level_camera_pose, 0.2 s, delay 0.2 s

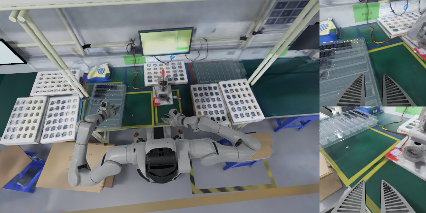R 27 1209 531, -56 70 44, 66 5 75, 35. L -353 1145 593, 20 70 68, 96 0 -27, 41. Camera 1290, -1 89 46, 100 1 0
R507802383444570544566505575035 L412786398520570568596500473041

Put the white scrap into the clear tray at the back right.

R478802392424561524532503595036 L412786398520570568596500473042
